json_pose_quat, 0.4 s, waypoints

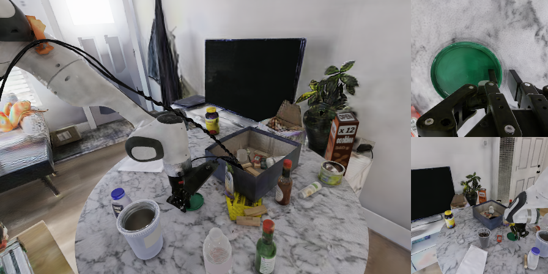R 487 -6 17, 0 0 -100, -99 -13 0, 21. Camera 170 -426 572, 65 60 -48, 64 -76 -8
{"arm": {"position": [0.487, -0.006, 0.017], "rotation": [0.002, 0.751, -0.660, 0.001], "gripper": 0.021}}

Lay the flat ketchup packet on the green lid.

{"arm": {"position": [0.508, 0.013, 0.052], "rotation": [0.000, 0.782, -0.623, 0.001], "gripper": 0.028}}
